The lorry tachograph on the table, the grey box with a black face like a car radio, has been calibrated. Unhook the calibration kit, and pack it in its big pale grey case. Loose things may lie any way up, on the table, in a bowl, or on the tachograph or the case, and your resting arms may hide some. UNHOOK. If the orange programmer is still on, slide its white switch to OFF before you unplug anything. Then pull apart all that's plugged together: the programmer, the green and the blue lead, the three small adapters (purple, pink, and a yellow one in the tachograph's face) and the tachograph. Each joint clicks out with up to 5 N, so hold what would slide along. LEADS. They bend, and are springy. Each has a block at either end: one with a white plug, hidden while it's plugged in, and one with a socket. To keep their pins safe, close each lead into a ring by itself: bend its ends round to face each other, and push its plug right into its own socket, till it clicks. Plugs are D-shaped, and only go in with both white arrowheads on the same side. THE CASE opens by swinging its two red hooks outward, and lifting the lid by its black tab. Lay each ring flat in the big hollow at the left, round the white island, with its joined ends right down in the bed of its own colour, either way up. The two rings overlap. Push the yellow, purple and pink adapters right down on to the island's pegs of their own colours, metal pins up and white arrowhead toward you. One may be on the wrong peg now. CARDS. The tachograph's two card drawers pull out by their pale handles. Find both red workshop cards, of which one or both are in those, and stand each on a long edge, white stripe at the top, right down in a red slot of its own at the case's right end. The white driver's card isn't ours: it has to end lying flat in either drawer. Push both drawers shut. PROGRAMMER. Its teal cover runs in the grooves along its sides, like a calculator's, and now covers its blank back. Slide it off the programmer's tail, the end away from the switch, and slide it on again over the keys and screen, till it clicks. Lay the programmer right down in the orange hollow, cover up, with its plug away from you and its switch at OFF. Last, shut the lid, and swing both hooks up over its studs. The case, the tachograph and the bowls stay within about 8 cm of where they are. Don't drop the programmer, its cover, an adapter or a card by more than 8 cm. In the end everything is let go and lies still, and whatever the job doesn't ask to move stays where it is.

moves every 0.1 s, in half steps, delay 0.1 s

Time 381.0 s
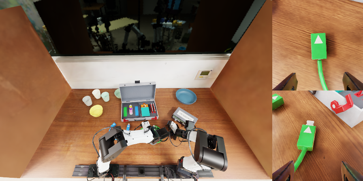C548 R555711336430551550554492584052 L516704327481585550594501535052

R479508475491496512500 L496504510502492500500
R481508475492496510500 L496504510502492500500
R485506479494496508500 L496502508502494500500
R491504488496498506500 L500498506
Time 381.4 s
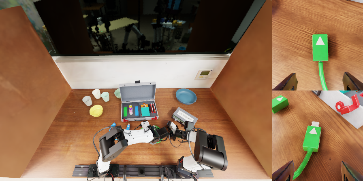C548 R553712334428550548553495584052 L515705327480585549593501537052

R494502492 L502496506
R496502496 L502496504
L502496504
L502494504
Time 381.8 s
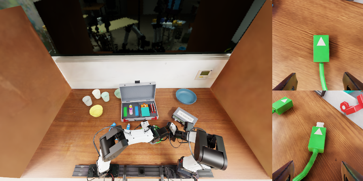C548 R552712333427549547553497585052 L515706328479585549592501538052

L504496504
L504496504
L504496502
hold
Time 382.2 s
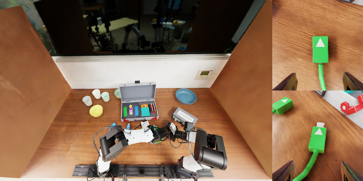C548 R552712333427549547553497585052 L515705328479584550592500538052

hold
hold
hold
R488508507 L498514508
R473514515 L493528516
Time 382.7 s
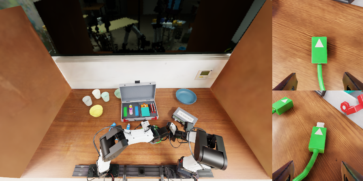C548 R552712333427549547553497585052 L516705328480584550592499538052

R467520517 L487538519500502504500
R473524515490506502500 L479542513498504508500
R481522513490508502500 L474544505495506512500
R492516510490508500500 L472536497495506512500
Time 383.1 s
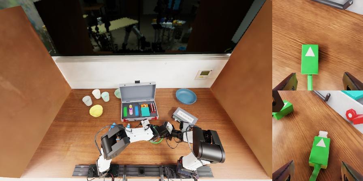C548 R546714336425547547550495586052 L517708333482584552592495540052

R496514508492506500500 L472532495496506510500
R495512512496506498500 L474530495496504510500
R493512512 L474532497496504510500
R493512512 L476532497496504510500
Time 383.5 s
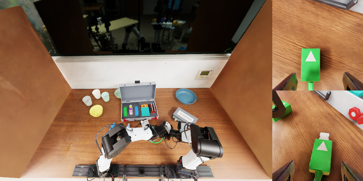C548 R544716336425548546552498586052 L516711334482584552592495539052

R493514512 L474534497494504510500
R495512512 L474532495494504510500
R500510508 L474528493494504510500
R504506508 L479524487494504510500
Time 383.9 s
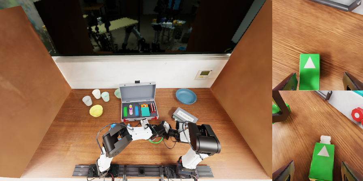C548 R542717337425548546552499586052 L516713336482583552592496539052

R506504506 L479522487496504510500
R506502506 L481520487496504508500
R506502506 L481518487496504508500
R506502508 L481518485496504508500
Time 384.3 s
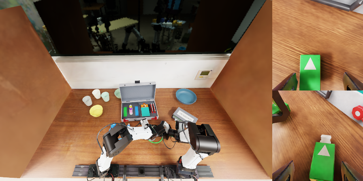C548 R542718337426549546552500585052 L515713336481583552592496539052

R506502506 L484514489496504506500
R504502504 L492508494
R502500504 L498502496
hold
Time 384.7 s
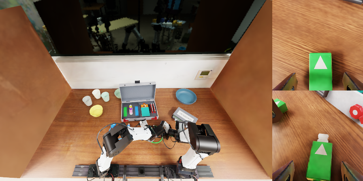C548 R542718338427549547553498585052 L513715335479584551593500538052

hold
hold
R500498502502498500460 L502500498500500500460
R500498502502498500460 L502498498500500500460
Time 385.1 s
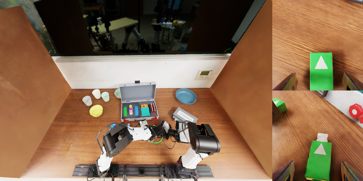C548 R542718338427550547553498585042 L513716335479584551593501537042

R500498502502498500469 L502498500500500500469
R500498502502500500476 L502498498500500500478
R500498502502500500476 L502498498500500500478
R500498500500500500476 L502498500500500498478
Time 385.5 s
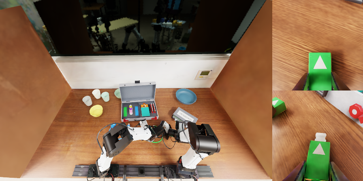C548 R542718338427550547553498585025 L513716335479584551593500537024

hold
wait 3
R500498502500512500514
R500498502500524500507
R500502496496522502505
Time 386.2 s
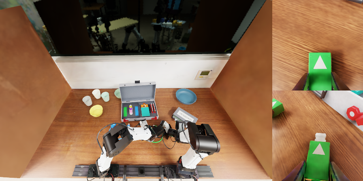C548 R542718339428548550555495583030 L513716335479584551593500537024

R504508490488516501500
R506504498492510502500
R504500498498506500500
hold
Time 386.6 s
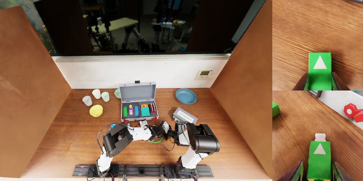C548 R542718339431549553560497580032 L513716335479584551593500537024

hold
hold
R500496502
hold
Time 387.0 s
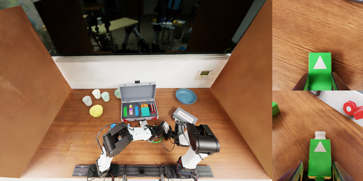C548 R543718338432550554561498579032 L513716335479584551593500537024

hold
R500500500500500500468
R500500500500500500468
R500500498500500500478
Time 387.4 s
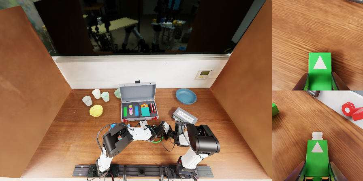C548 R543718339432550555562498579024 L513716335479584551593500537024

R500500498500500500478
R500500498500500500478
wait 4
R500490500 L500472500
R500480500 L500442500500502500490
R500470502 L502428506502524500490
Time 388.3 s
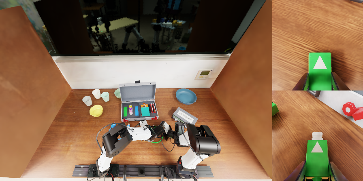C548 R543718338433550554562498579024 L512714334479584549593501537024

R500466506 L515422517504544496490
R500466508 L507442518502562500490
R499464512 L491470512500572510490
R499458512504498500490 L486488507497580518490
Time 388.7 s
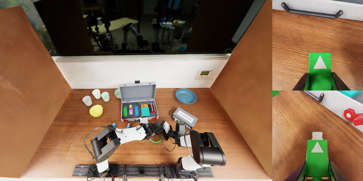C548 R542714336432551554562499579024 L514702336495583555598494519024

R499454514506496500490 L490492504497586520490
R495446512508490500490 L494488504497588516490
R492442506508484500490 L498486502499588514490
R488436501512478499490 L500488500499590514490
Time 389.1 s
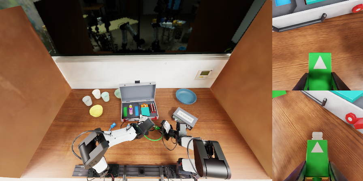C548 R542710334432553550561503579024 L512699337513583554598497481024

R488432499516474501490 L504488498499592512490
R486432499518472501490 L506488498500592510490
R486432497518470501490 L508486498500592506490
R486430497520470501490 L510484496500592504490
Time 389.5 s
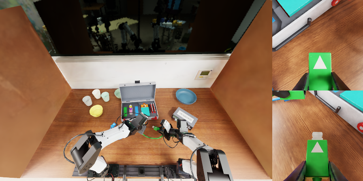C548 R540703330427554541552505585024 L511697338530585544583501444024

R486428497520472501490 L512480497500594502490
R482432499520472503490 L520466503504594498490
R480434501520474503490 L526458511506594494490
R478448509518480503490 L525464513506594494490
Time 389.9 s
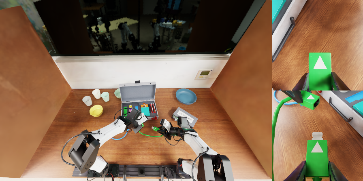C548 R538696327422554533541504591024 L509695337541587526553501415024

R473458513516486503490 L521472513504594494490
R471468515512490505490 L521472515506592490490
R473472519510494504490 L521470517507592488490
R475476519506498504490 L519470519507592488490
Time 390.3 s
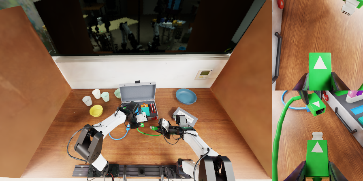C548 R534693327420552530534499594024 L508692336546589504513497401024

R477480519 L517472521509590486490
R485484515 L519480523511566484490
R493488512 L519488521511540484490
R499490512 L515494515507522488490
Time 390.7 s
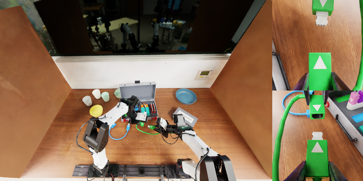C548 R531692328419551530533498594024 L509688337546588487476498403024

R499488512 L511496513500510492490
R499488512 L511498513498506494490
R499488512 L511498513498504494490
R500490510 L508500508496502494490
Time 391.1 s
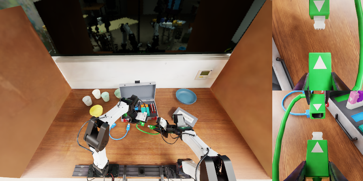C548 R531691329419551530534499594024 L510687337548587486469502405024

R500494508 L506500504
L504500502
hold
hold
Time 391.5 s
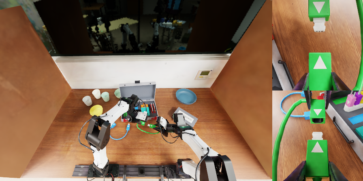C548 R531690330419550531534497594024 L511687338550585484469501405024

hold
hold
hold
R492500502502500504490
